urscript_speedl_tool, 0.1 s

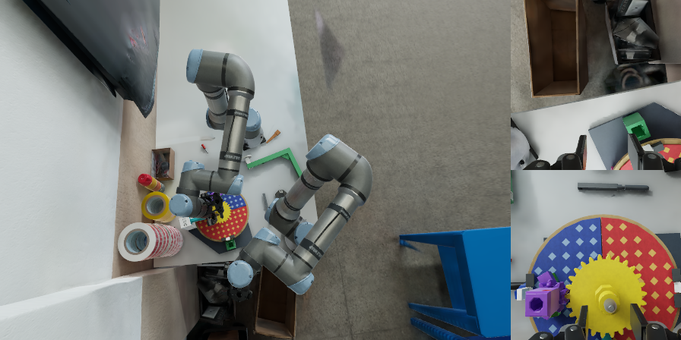R -177 1206 146, 24 97 6, 28 -1 -96, 42. L -48 1158 -85, -1 100 0, -99 -1 10, 41. Camera 1429, 0 96 26, 100 0 0

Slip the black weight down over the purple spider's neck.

speedl(in_tool([0.000, 0.000, 0.000, 0.00, 0.00, 0.00]), a=5) # right
rq_move(132) # right
speedl(in_tool([0.036, -0.043, -0.020, -0.05, -0.14, -0.05]), a=5) # left
rq_move(136) # left
